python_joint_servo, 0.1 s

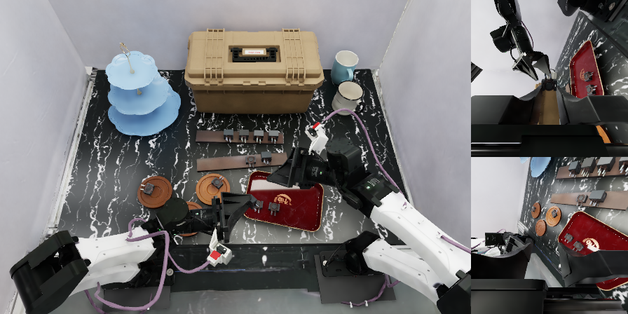R joints 32 51 37 -17 -22 42, 198 -85 188, 49 74 -46, 29 -64 -71, 58. L joints -55 60 7 50 31 79, 130 6 173, 6 -100 -2, -21 1 -98, 31. Camera -164 50 946, 49 -3 -87, -5 -100 0
right.servo_j([0.560, 0.882, 0.643, -0.289, -0.392, 0.732])
right.gripper.move(0.058)
left.servo_j([-0.961, 1.041, 0.127, 0.881, 0.546, 1.375])
left.gripper.move(0.031)

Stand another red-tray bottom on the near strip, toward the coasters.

right.servo_j([0.467, 0.670, 0.509, -0.177, -0.690, 0.872])
right.gripper.move(0.059)
left.servo_j([-0.908, 1.215, 0.144, 1.180, 0.730, 1.590])
left.gripper.move(0.020)
